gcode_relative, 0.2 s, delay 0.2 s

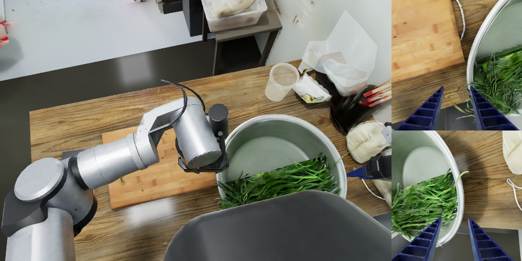R 182 -443 160, 19 35 -92, -25 -89 -39, 47. L 288 -46 164, -5 -13 -99, -25 -96 14, 47. Camera 142 20 922, 33 -8 -94, -23 -97 0

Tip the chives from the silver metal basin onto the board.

T1 G91 G1 X0.0 Y0.0 Z0.0 A0.0 B0.0 C0.0 S45.8
T2 G91 G1 X0.1 Y-7.3 Z-0.1 A0.0 B0.0 C0.0 S46.4
